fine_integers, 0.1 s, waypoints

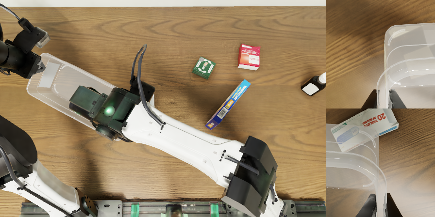R 253 115 157, 33 -3 -94, -42 -90 -12, 7. L 399 389 173, 28 -15 -95, -49 -87 -1, 6. Camera 61 34 787, 33 0 -95, 0 -100 0
25321,11524,15735,-29776,6822,-5138,724,39905,38864,17289,29285,-7754,4759,633

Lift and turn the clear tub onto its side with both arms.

29705,9658,17041,-29517,4751,-8351,0,40118,38397,18684,28927,-5697,7733,0
